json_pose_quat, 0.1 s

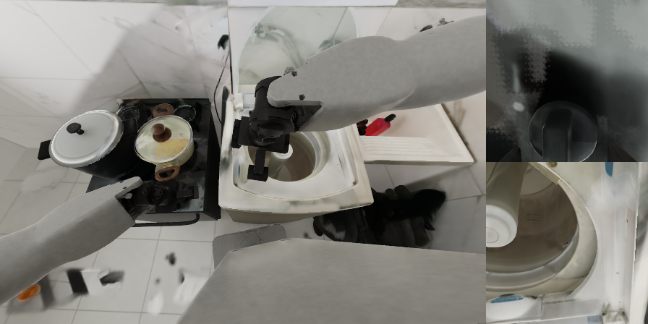R 389 -40 185, 30 -5 -95, 31 95 5, 88. L 340 263 -38, 16 -5 -99, -98 5 -16, 45. Base. Head -12 66. Camera 173 45 555, 41 -8 -91, -18 -98 1
{"right": {"position": [0.389, -0.040, 0.185], "rotation": [0.152, 0.156, 0.976, -0.001], "gripper": 0.088}, "left": {"position": [0.340, 0.263, -0.038], "rotation": [0.041, -0.684, 0.725, -0.074], "gripper": 0.045}, "base": [0.000, 0.000, 0.000], "head": [-0.205, 1.157]}

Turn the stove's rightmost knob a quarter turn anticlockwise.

{"right": {"rotation": [0.152, 0.157, 0.976, -0.001], "gripper": 0.090}, "left": {"position": [0.346, 0.261, -0.036], "rotation": [0.056, -0.681, 0.724, -0.092], "gripper": 0.046}, "base": [0.000, 0.000, -0.001]}
